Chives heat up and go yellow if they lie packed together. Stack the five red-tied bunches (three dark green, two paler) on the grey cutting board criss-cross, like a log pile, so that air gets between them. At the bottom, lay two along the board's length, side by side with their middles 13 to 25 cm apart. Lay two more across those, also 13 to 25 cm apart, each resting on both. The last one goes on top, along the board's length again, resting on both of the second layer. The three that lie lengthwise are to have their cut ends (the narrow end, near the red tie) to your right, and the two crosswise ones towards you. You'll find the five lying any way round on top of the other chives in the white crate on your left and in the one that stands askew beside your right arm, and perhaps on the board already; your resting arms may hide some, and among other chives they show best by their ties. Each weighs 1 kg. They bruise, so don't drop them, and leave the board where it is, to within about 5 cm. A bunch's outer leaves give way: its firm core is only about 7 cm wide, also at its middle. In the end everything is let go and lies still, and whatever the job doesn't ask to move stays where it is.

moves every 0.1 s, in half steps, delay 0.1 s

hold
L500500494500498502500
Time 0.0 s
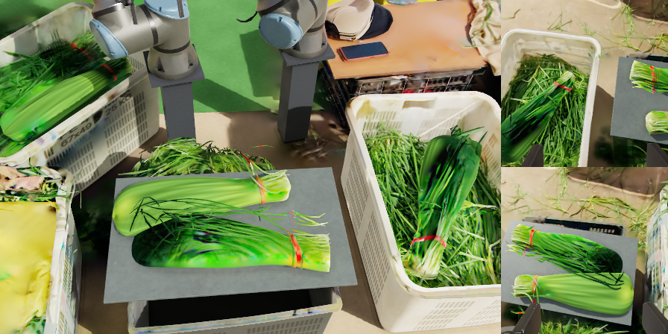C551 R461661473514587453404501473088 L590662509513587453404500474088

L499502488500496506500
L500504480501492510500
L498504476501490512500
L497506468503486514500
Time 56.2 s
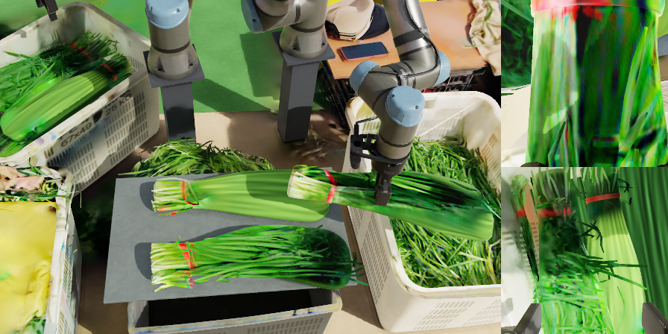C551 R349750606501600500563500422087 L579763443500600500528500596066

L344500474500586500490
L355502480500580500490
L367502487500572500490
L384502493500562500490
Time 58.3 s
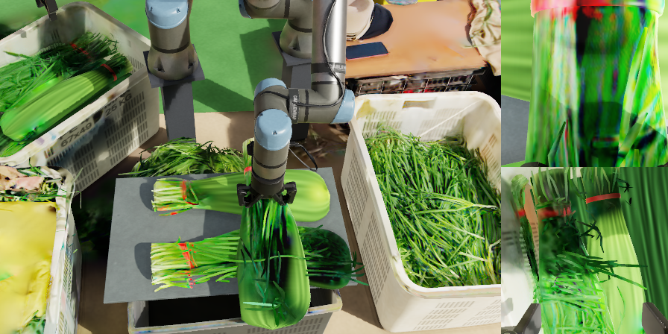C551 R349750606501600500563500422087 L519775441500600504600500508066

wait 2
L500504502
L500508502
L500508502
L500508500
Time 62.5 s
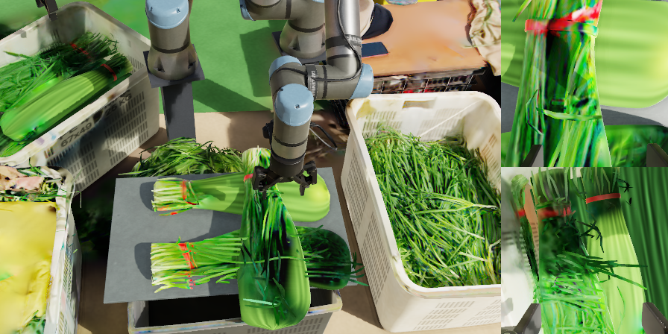C551 R349750606501600500563500422087 L538759443500600500598500520088

L770460566498448500500
L772460590500446500500
L754464610500446502500
L725468622500450502500
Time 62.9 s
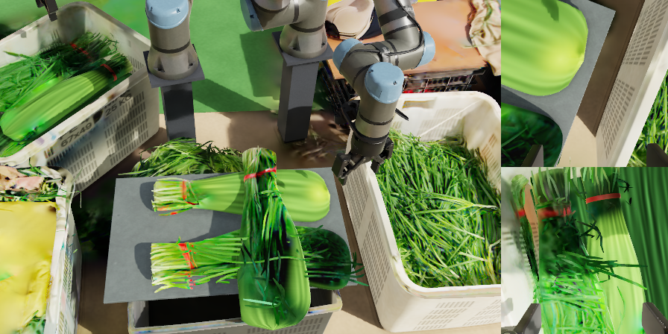C551 R349750606501600500563500422087 L580753454500600500588500547088

L685472621500456500500
L636478603500466500500
L585486569500478500500
L536494531500490500500
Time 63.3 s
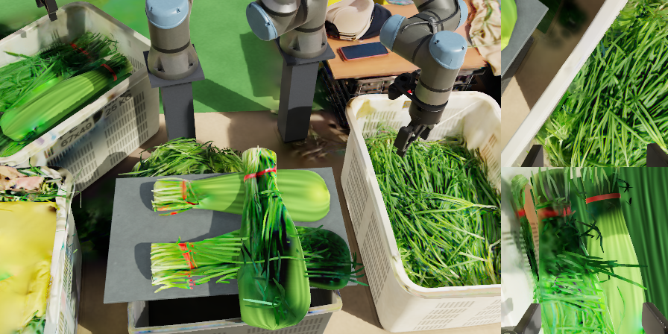C551 R349750606501600500563500422087 L614748476500600500572500569088

L509498509
hold
hold
hold
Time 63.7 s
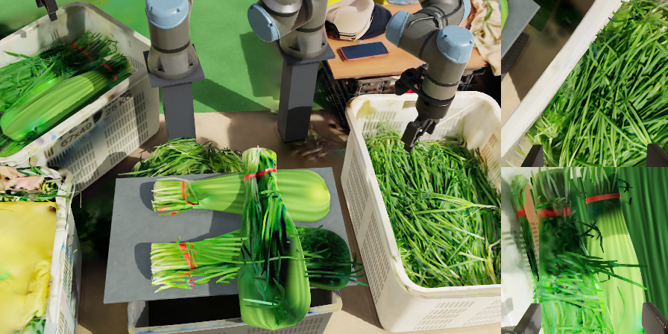C551 R349750606501600500563500422087 L615748477500600500571500570088

hold
R496508502
R485532511502496502500
R472566522504492506500
R465598535506486506500
R467620541508484507500
R472628546509484507500
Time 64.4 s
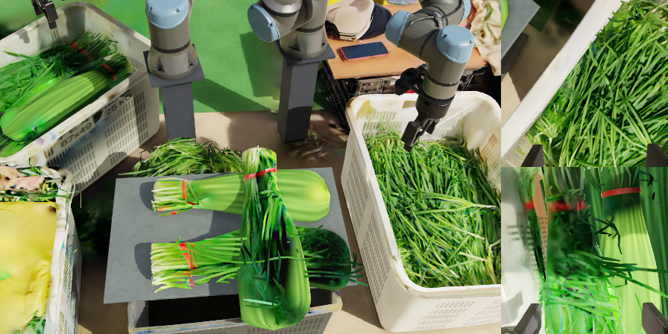C551 R343765612497600503568504427087 L615748477500600500571500570088

R484628545509484509500
R495614540508486507500
R503592532506488504500
R506558521504492502500
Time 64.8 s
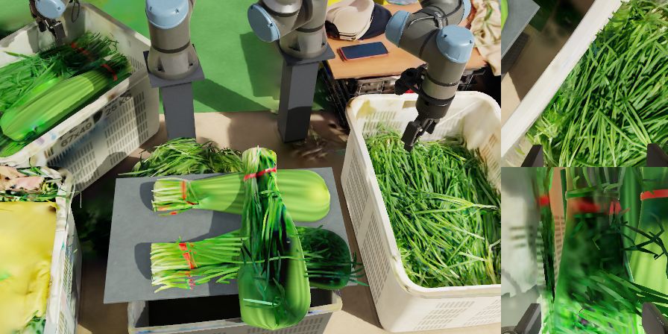C551 R341786619492599507574511433087 L615748477500600500571500570088

R505526510
R502506502
hold
hold
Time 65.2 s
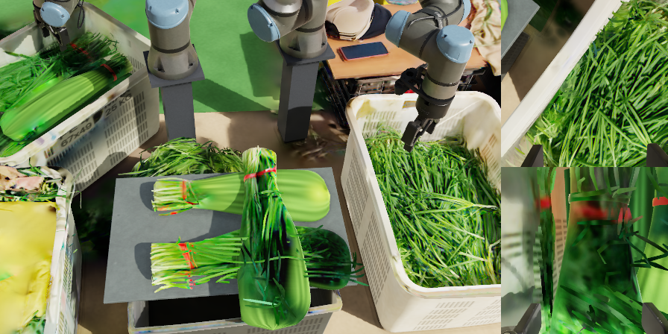C551 R342790620491599508575512435087 L615748477500600500571500570088

hold
R498512498
R498522496498498500500
R496532494496498500500
R495530492494496502500
R495532492
R497532492496498502500
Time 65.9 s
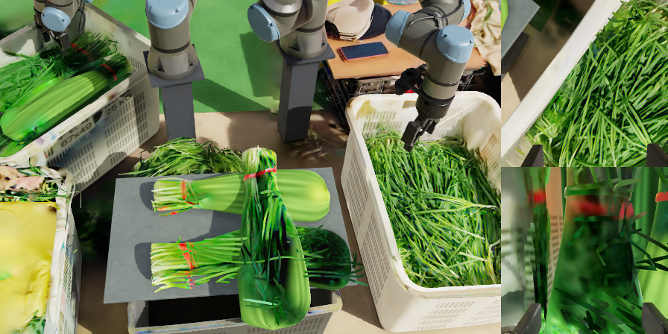C551 R342795619491599506576511436087 L615748477500600500571500570088

R497532492496498500500
R497530492494496500500
R496530494494496500500
R496530494494498502500
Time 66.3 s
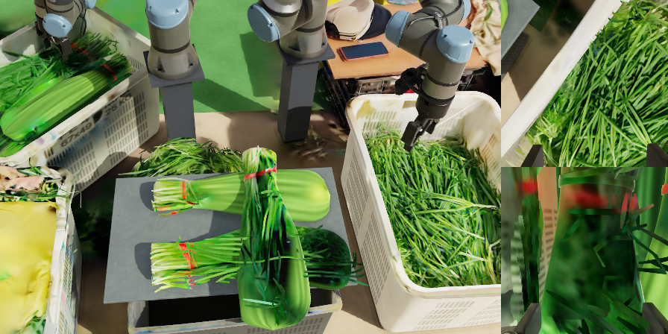C551 R341800618491600503577509437087 L615748477500600500571500570088

R495532492
R497532492496498502500
R496524496
R496518498
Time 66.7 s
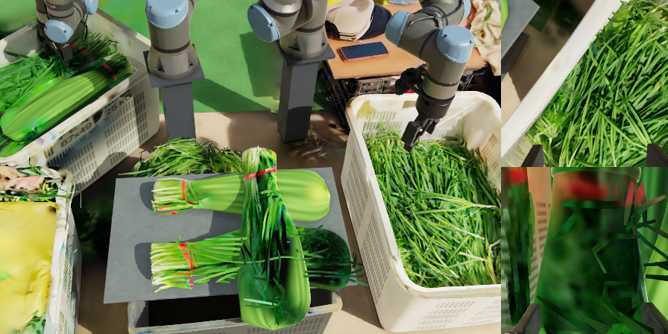C551 R340806616490599500578508438087 L615748477500600500571500570088

R498512500
R498514500
R498512498
R498512500
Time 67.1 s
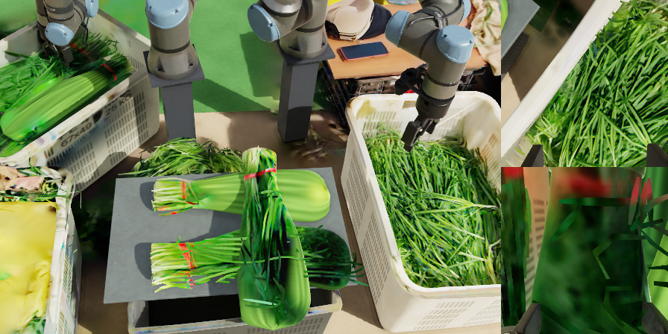C551 R340808616490599500578508438087 L615748477500600500571500570088

R498512498
R498512500
R498514498
R498512500
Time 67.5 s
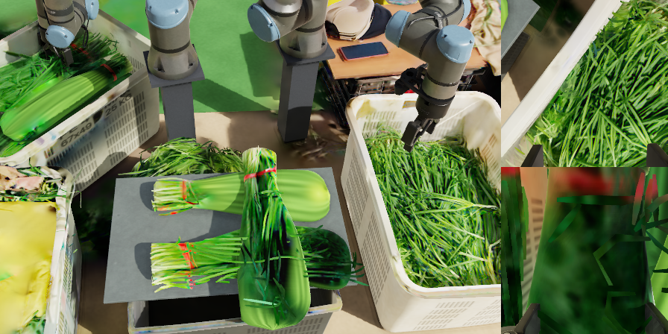C551 R340810616490599500578508438087 L615748477500600500571500570088

R498514498
R496512500
R498514498
R498512500
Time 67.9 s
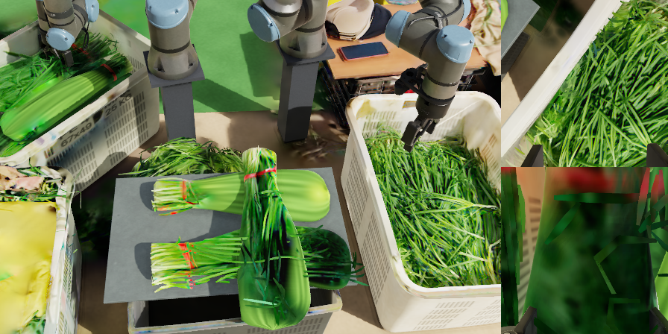C551 R340812616490599500578508438087 L615748477500600500571500570088

R498512498
R496512500
R498508500
R498504500
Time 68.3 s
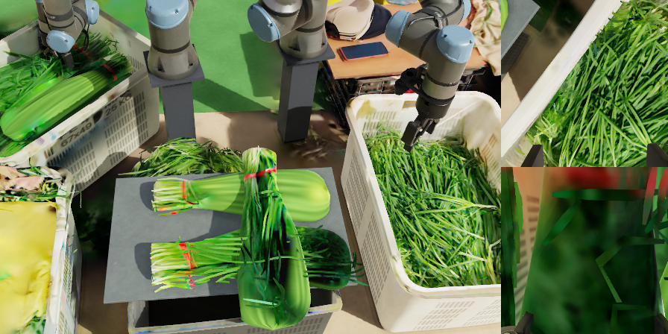C551 R339814616490599500578508438087 L615748477500600500571500570088

R500498498500500500460
R500494498500500500460
R502492498500500500460
R500492498500500500460
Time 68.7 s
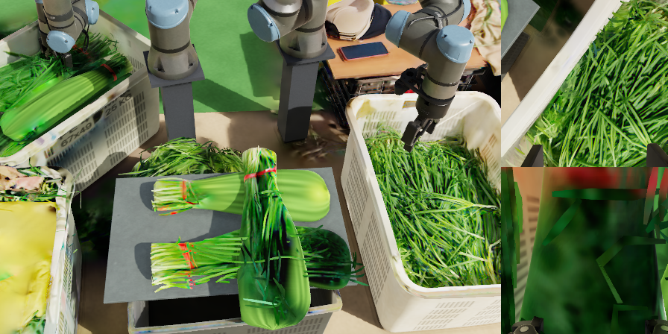C551 R339814616490599500578508438066 L615748477500600500571500570088

R500494500500500500460
R500496500500500500460
R494490496500500500460
R491484489
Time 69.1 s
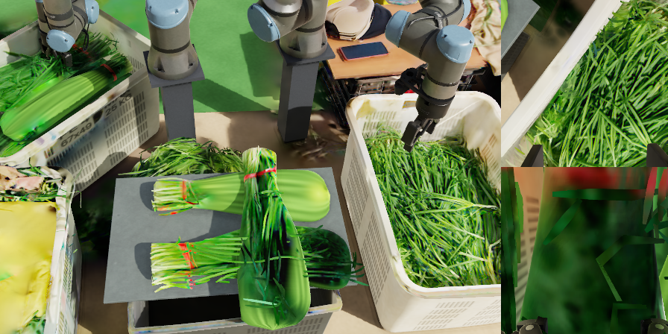C551 R340814616490600500578507438065 L615748477500600500571500570088

R485480485
R485480485
R487480487
R485478487
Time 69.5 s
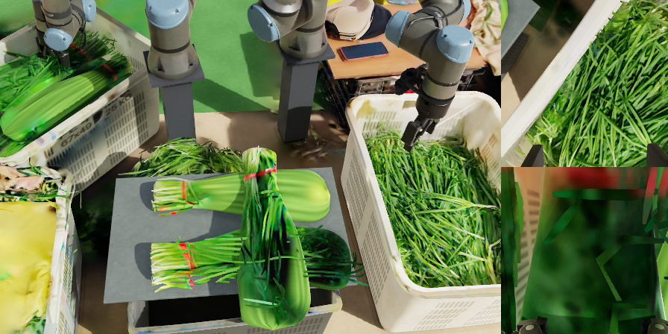C551 R338810614491600500578507437065 L615748477500600500571500570088

R485478487
R485478485
R489484491
R492492495
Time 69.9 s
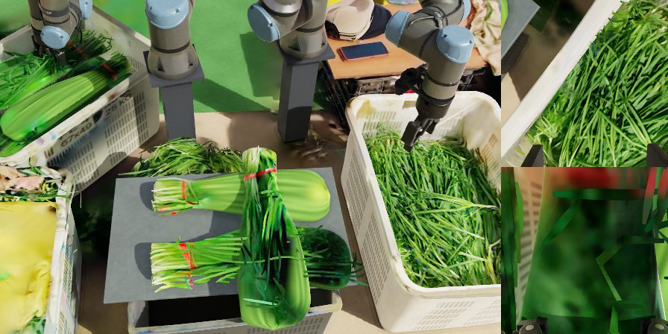C551 R336807611491600500578507437065 L615748477500600500571500570088

hold
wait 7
R496486500
R490454501
R484406501504500500490
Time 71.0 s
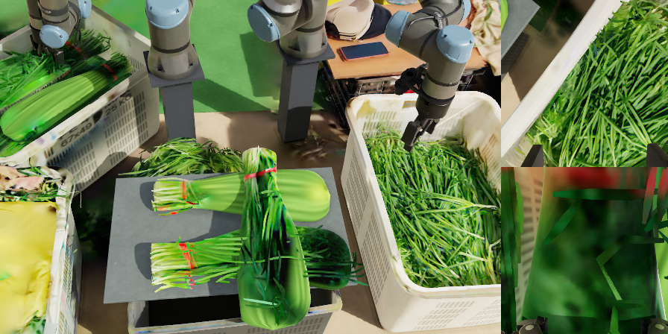C551 R335805611490600500578507438065 L615748477500600500571500570088

R484364501506500500490
R494334500508500499490
R510322501508500499490
R524324500508500499490
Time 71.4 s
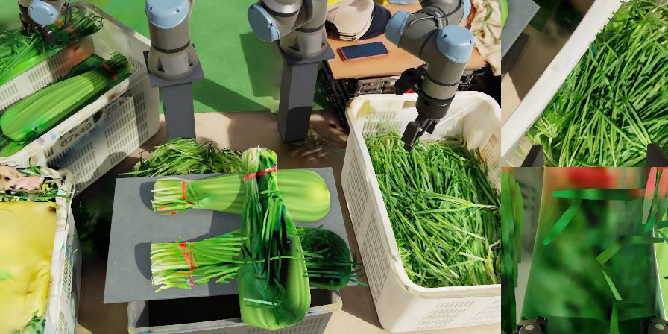C551 R334782611491600503578509438065 L615748477500600500571500570088

R534344499508500501490
R538376499
R528422498
R514466499
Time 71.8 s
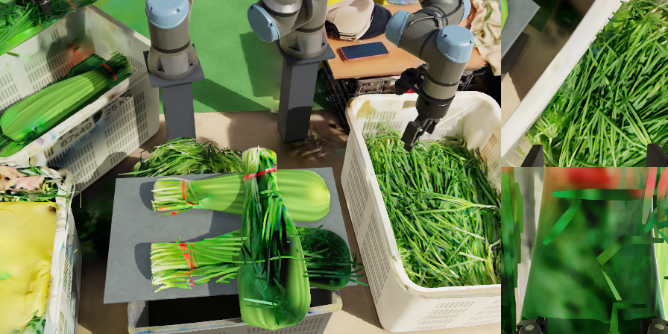C551 R339755611490599507578512438065 L615748477500600500571500570088

R504492500
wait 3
R497500492
R486498471500496500490
R471494436500494500490
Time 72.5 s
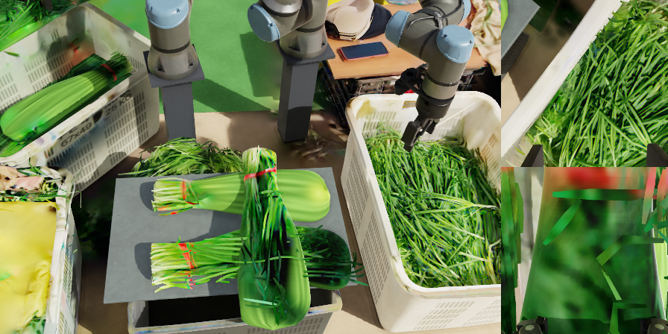C551 R339752610491599507578512439065 L615748477500600500571500570088

R458488398500490498490
R453484362500488498490
R451480330500484498490
R460480300500484500490
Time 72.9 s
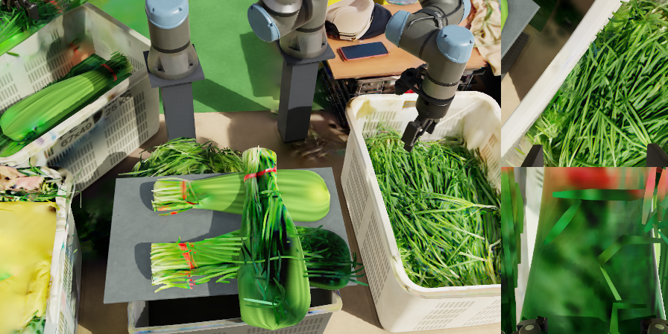C551 R333750592491599507582511443065 L615748477500600500571500570088

R472474275500482500490
R493474255500480498490
R516470242500478498490
R545470235500478500490
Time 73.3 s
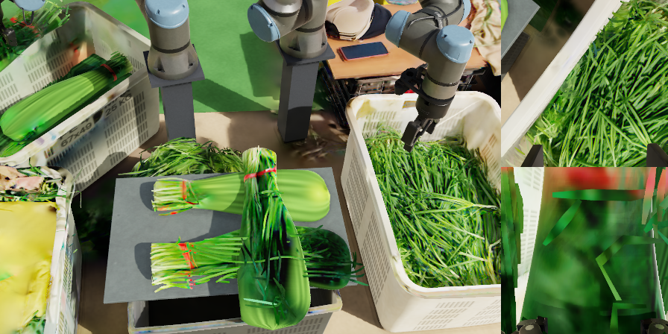C551 R329746551491599506588511453065 L615748477500600500571500570088

R573470237500478500490
R601468243500478500490
R622466257500478500490
R642470279502478502490
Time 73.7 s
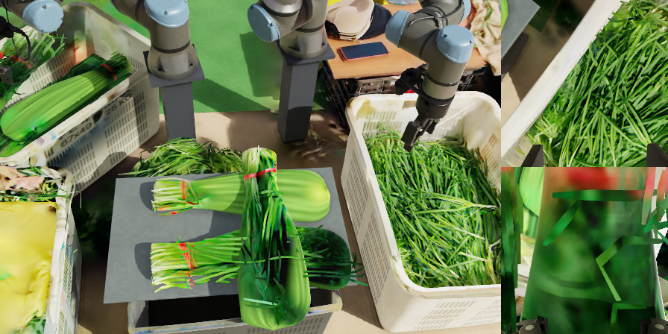C551 R345740499490599504594510468065 L615748477500600500571500570088

R652468301500480502490
R658472332500482502490
R654472358500484500490
R641478387500486502490
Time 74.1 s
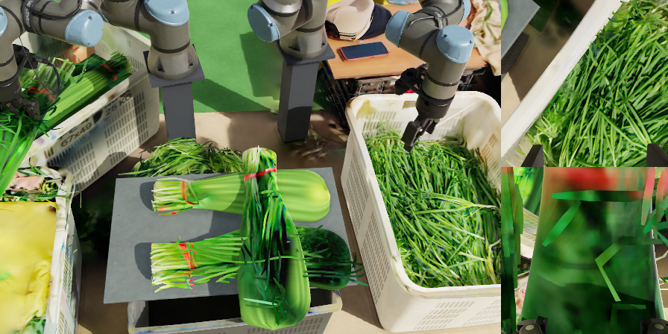C551 R373734466489599503597511479065 L615748477500600500571500570088

R619480413500488502490
R593488441500492502490
R559490465
R525496486
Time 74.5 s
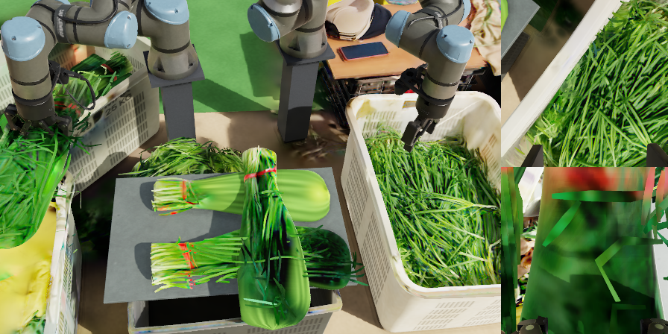C551 R391731454488599502598512485065 L615748477500600500571500570088

R506498496
hold
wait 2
R515508489500496500490
R559534463502494498490
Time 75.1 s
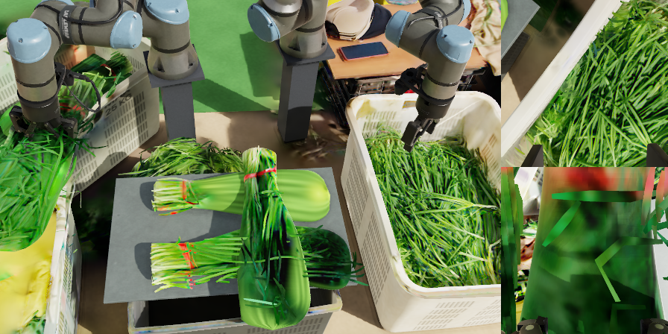C551 R392731453488599502598512485065 L615748477500600500571500570088

R624570430502488498490
R691606413504484498490
R737628417504480498490
R764642441506480498490
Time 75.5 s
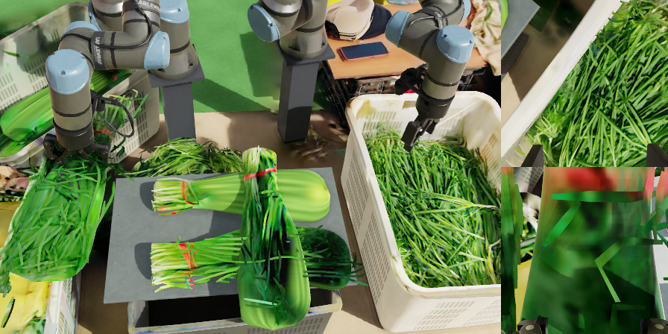C551 R421747439488599503599512494065 L615748477500600500571500570088

R675594472504486498490
R667590493504486500490
R660588507504488502490
R695606515504486502490
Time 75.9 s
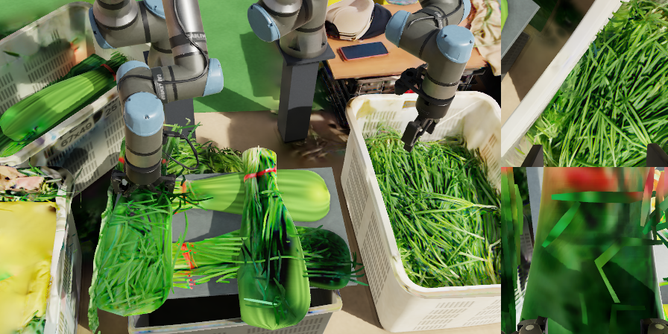C551 R457765435488599504599512504065 L615748477500600500571500570088

R623570520504490502490
R553534514
R514512505
hold
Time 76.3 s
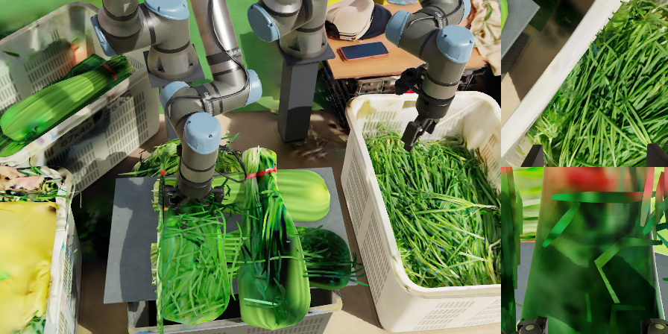C551 R472773437487599505599513509065 L615748477500600500571500570088

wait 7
R500504502
R500508502
R500508502
R500508500
R500508500
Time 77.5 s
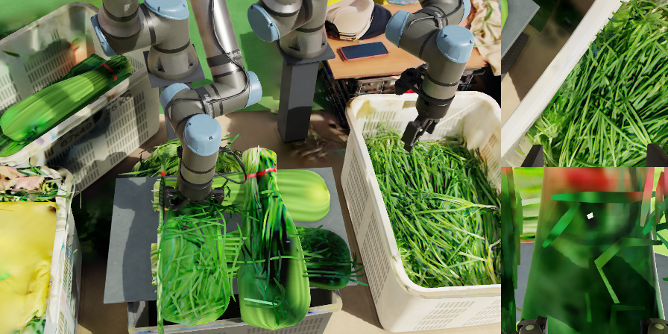C551 R472775437487599505599513508065 L615748477500600500571500570088

R500508500
R500506500
R500506502
R500508502
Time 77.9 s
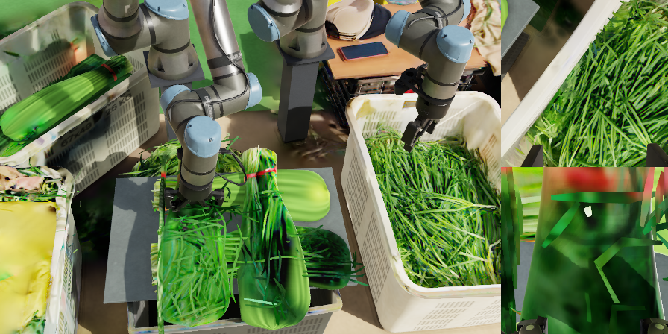C551 R472776437487599505599513508065 L615748477500600500571500570088

R500506502
R500504500
R500504502
R500506500
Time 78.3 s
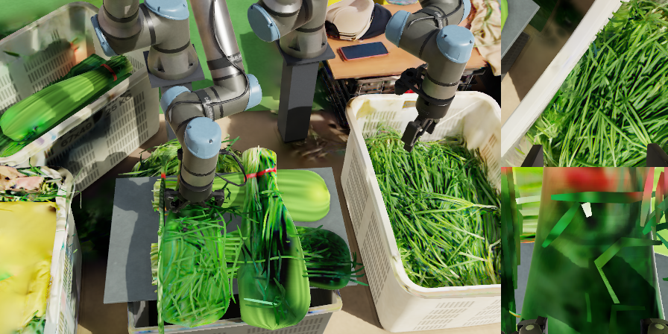C551 R472777437487599505599513508065 L615748477500600500571500570088

R500506500
R500504500
R500504500
R500504500
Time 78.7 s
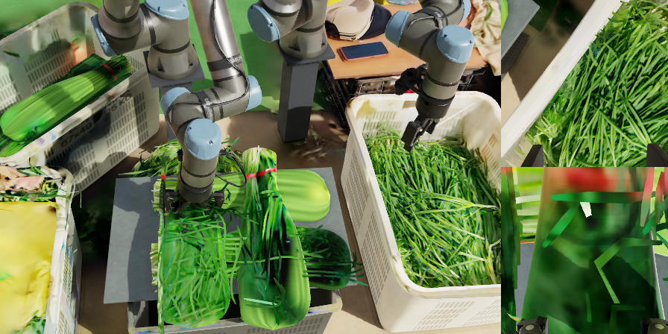C551 R472778437487599505599513508065 L615748477500600500571500570088

R500506500
R500506502
R500506502500500500522
R500506502500500500522
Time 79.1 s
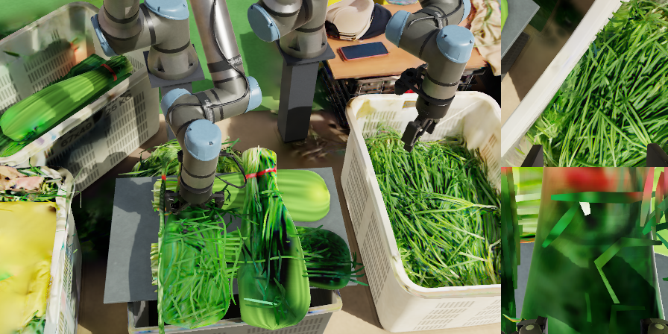C551 R472779437487599505599513508065 L615748477500600500571500570088

R500504500500500500522
R500502500500500500516
hold
hold
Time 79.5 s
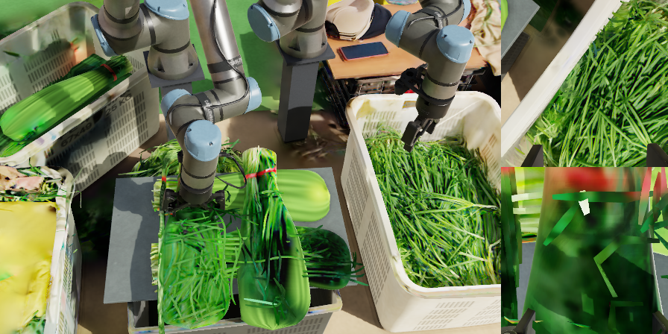C551 R472779437487599505599512508087 L615748477500600500571500570088

hold
R500464500499500492500
R500390502494502477500
R498358504490502473500
R498402506491502481500
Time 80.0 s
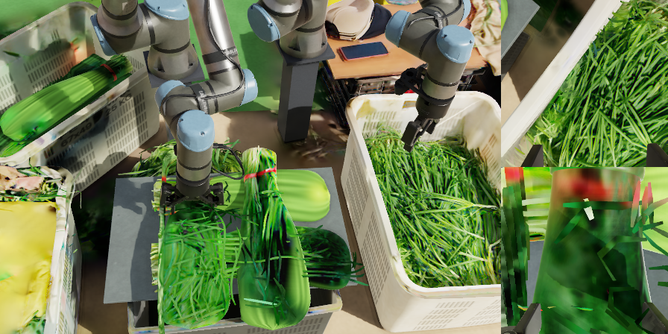C551 R472769437495600503600505508087 L615748477500600500571500570088

R498470504
hold
hold
hold
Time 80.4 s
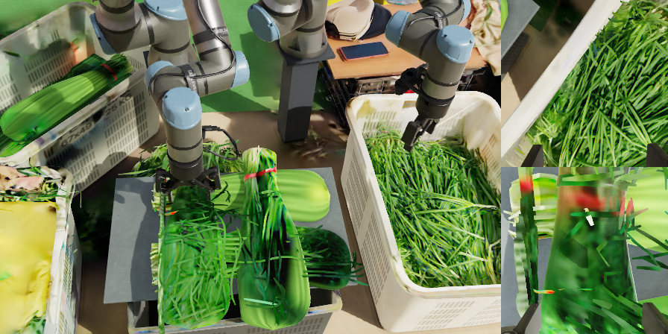C551 R472761438500600500600500507087 L615748477500600500571500570088

hold
R488496499
R452494502500504500500
R397488508500510500500
R342484520502516500500
R304478537500520500500
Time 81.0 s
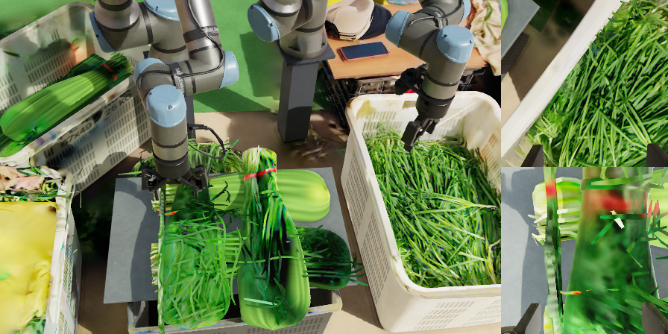C551 R461759439500600500600500504087 L615748477500600500571500570088

R279478559500524500500
R266476586500526500500
R267476610500528500500
R279478633500528500500
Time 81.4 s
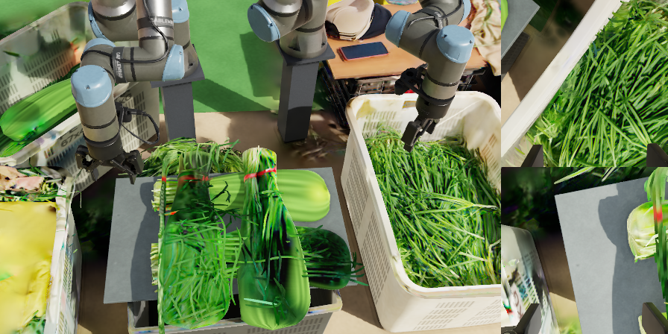C551 R421755450500600500599500489087 L615748477500600500571500570088

R300480647500528500500
R327484653500526500500
R362486648500522500500
R395490634500518500500
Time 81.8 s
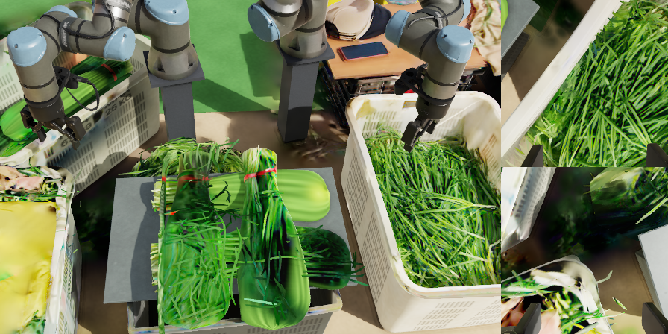C551 R386752476500600500596500472087 L615748477500600500571500570088

R426492604500514500500
R457496567500510500500
R482498529
R497500508
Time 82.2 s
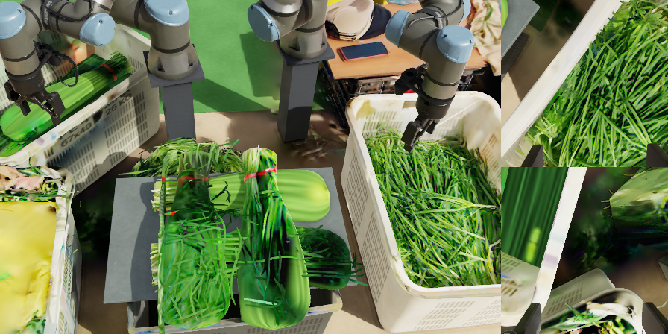C551 R373750493500600500593500464087 L615748477500600500571500570088

hold
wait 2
R495502510
R479504536500504500500
R460506577500510500500
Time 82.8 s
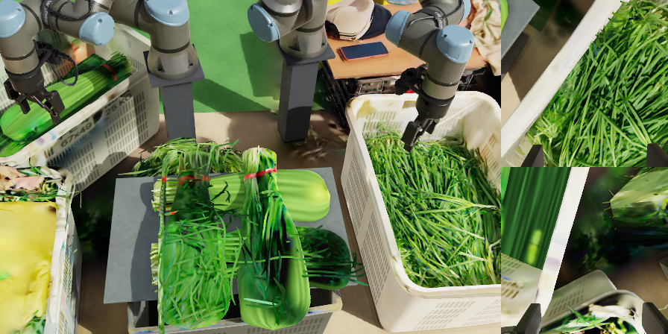C551 R373750494500600500593500464087 L615748477500600500571500570088

R444506620500516500500
R440508656500520500500
R443512682500524500500
R458514703500528500500
